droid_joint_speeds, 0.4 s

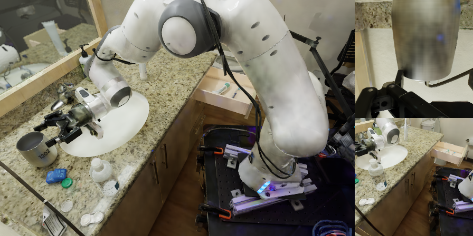R joints -19 43 0 -103 107 99 -148, -2 734 111, -78 62 4, -62 -79 2, 88. Camera -356 276 608, 68 4 -73, 6 -100 0

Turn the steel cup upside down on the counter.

[0.06, 0.10, -0.01, 0.09, 0.05, 0.02, 0.00, 0.00]
